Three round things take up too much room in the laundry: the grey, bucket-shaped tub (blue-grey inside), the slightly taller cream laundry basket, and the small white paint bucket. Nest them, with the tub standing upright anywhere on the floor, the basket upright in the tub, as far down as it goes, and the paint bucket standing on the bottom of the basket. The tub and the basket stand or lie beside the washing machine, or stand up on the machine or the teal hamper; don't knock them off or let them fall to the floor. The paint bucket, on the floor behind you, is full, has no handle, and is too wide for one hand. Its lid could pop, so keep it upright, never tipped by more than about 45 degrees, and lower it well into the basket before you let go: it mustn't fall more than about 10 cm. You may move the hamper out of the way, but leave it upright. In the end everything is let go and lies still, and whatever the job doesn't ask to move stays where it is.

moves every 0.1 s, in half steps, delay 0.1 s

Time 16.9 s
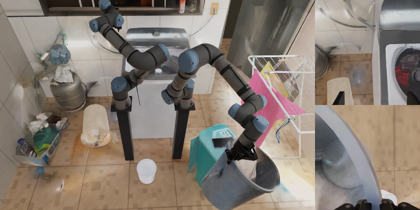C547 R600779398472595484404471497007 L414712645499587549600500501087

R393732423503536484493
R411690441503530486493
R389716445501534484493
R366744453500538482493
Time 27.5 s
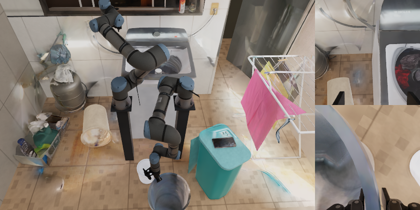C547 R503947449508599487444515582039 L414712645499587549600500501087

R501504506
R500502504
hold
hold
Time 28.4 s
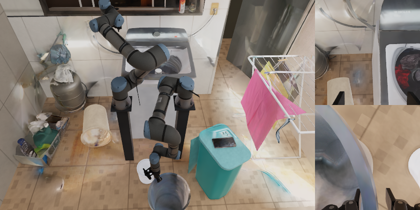C547 R503947451508599489444514582039 L414712645499587549600500501087

R536378497498500500513
R572372496498500500513
R608380497498500500516
R630388497498500500516
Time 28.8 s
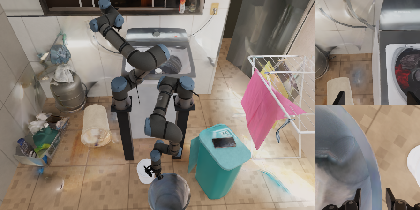C547 R508933450508599488444514582045 L414712645499587549600500501087

R642392498498500500514
R648394497498500500506
R650396497500500500508
R650396499500500500507
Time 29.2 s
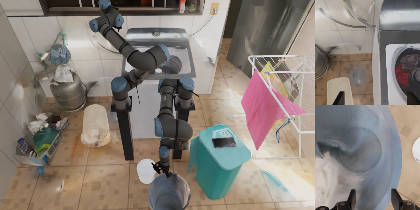C547 R525920450508599488444514582056 L414712645499587549600500501087

R652396499500500500509
R652396499498500500507
R616422498498500500509
R616422498498500500507
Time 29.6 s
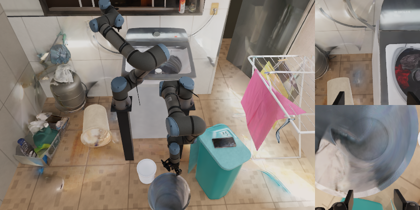C547 R543908450508599488444514582063 L414712645499587549600500501087

R618420500498500500505
R630412499500500500506
R643404500500500500505
R648400499500500500506
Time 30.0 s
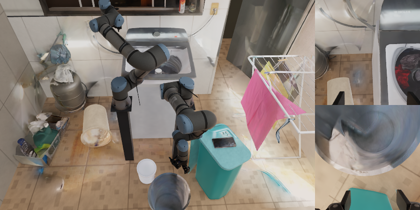C547 R557899450508599488444514582069 L414712645499587549600500501087

R651398501500500500506
R653398501500500498508
R653398503500500498507
R653398503500500498508
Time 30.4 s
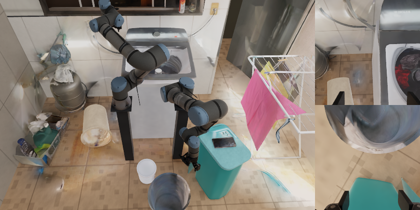C547 R575887450508599488444514582074 L414712645499587549600500501087

R653398503498500500507
R617422502498500500508
R617422502498500500506
R619420502500500500505
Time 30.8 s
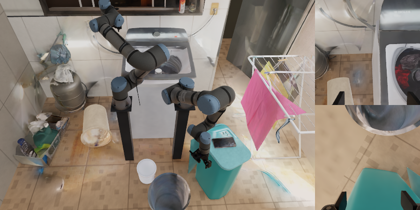C547 R592876450508599488444514582081 L414712645499587549600500501087

R631412501500500500507
R643406502500500500505
R612424501
R578446501
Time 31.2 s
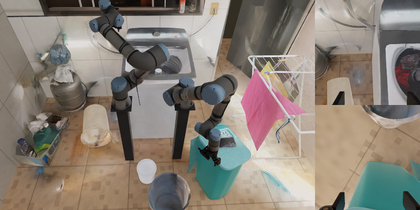C547 R607866451507599488444514582086 L414712645499587549600500501087

R546468500
R524484500
R514492499
R506496499
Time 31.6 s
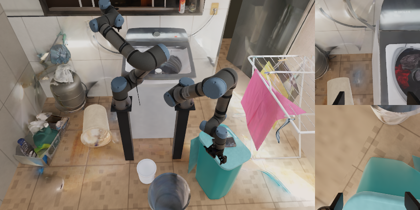C547 R612862451507599488444514582087 L414712645499587549600500501087

hold
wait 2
R496502500
hold
R496502500
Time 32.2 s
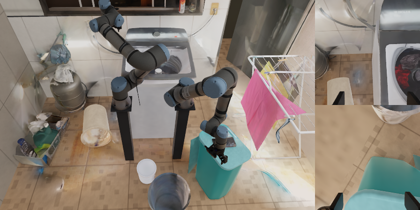C547 R613862451508599488444515582087 L414712645499587549600500501087

R498502500
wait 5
L494506502498498498500
L476524506495490490500
L449552512488480477500
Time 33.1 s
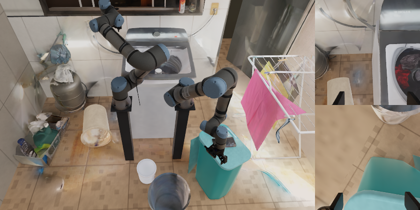C547 R613862451508599488444514582087 L413712645499588548600500502087

L415586517479464462500
L383624518471450446500
L355660512464434431500
L333692500457420417500
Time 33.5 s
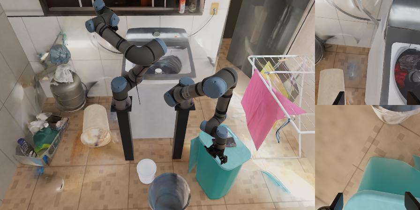C547 R613862451508599488444514582087 L402723647507591541597484518087

L367658495466436433500
L360676478461426423500
L358696460459418413500
L388658461466434429500
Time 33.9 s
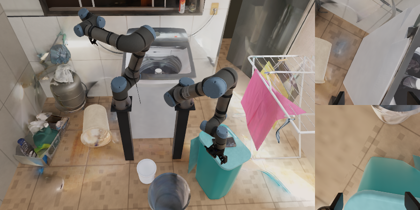C547 R613862451508599488444514582087 L384744646526592531577461550087

L383682444461422417500
L385698425456414405500
L387722403449400390500
L415678419458420411500
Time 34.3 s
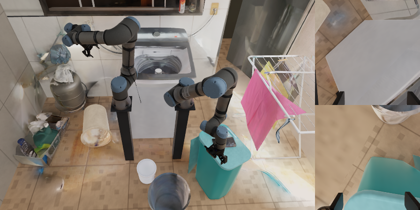C547 R613862451508599488444514582087 L369767639548583528538451578087

L428682408458416403500
L443680400457416397500
L455688391456410385500
L468686388456410379500
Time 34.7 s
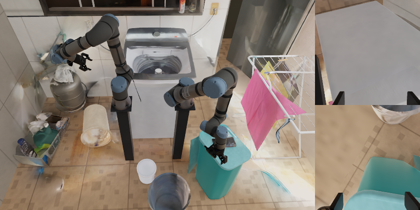C547 R613862451508599488444514582087 L360790628568564536487462591087

L483672391459414377500
L498652402464422383500
L507628415471432392500
L512604431476444406500
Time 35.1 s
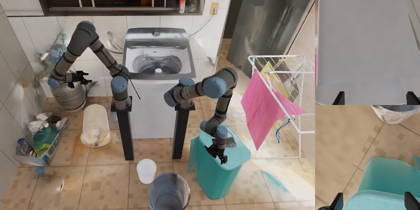C547 R613862451508599488444514582087 L358810615577534554444495583087

L514580447483456423500
L513556465489470443500
L508534477493480464500
L505518488496490478500
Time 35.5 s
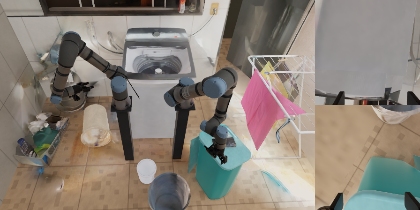C547 R613862451508599488444514582087 L359819609574515566433519571087

L503510494499494488500
L502504498499498494500
hold
hold
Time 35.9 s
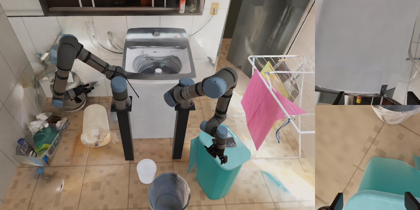C547 R613862451508599488444514582087 L360821608573512567432523570087

L496506498498498500500
L483522493494494497500
L464550483489486491500
L443584473481476484500
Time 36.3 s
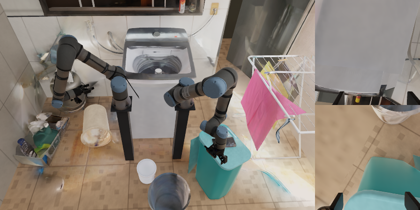C547 R613862451508599488444514582087 L358822607572512568431525568087

L422620458474466476500
L407656444467458467500
L398690430462450459500
L395722419460442449500
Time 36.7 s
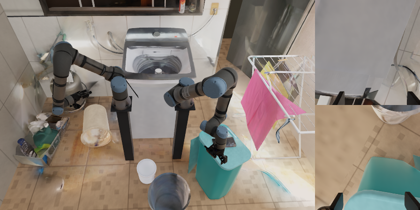C547 R613862451508599488444514582087 L349837602563513577426540554087

L420678434469454461500
L428696428470448454500
L435716423470444448500
L443748415469434438500
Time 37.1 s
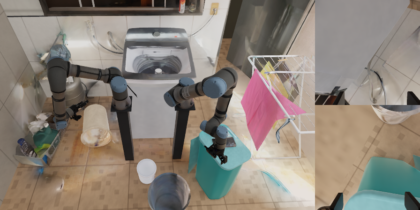C547 R613862451508599488444514582087 L338862593547514587426561530087

L458700431476448450500
L470716430479444444500
L482724435481440439500
L493744436484434433500
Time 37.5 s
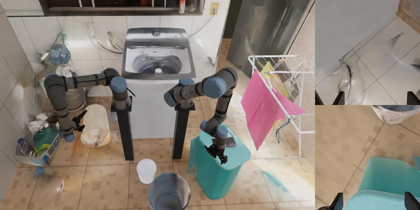C547 R613862451508599488444514582087 L333889584528515595439579505087

L505756443486430427500
L509696461491446445500
L518688470495446444500
L525676482497448446500
